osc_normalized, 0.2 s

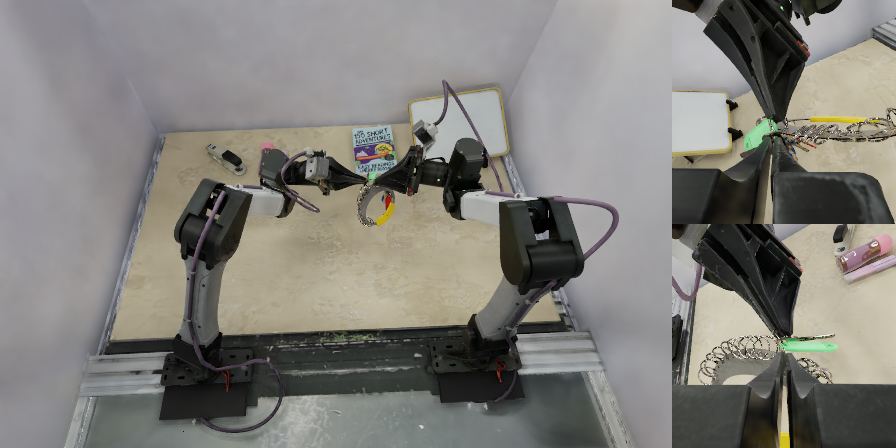R 378 -111 207, 27 96 -2, 89 -26 -37, 2. L 381 -63 204, -18 -98 12, -92 12 -38, 2. Camera -149 13 879, 52 -2 -86, -4 -100 -1

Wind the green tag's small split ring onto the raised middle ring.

[0.005, -0.006, 0.003, -0.003, -0.004, -0.030, 1.00, 0.000, 0.004, -0.001, 0.000, 0.000, 0.000, 1.00]
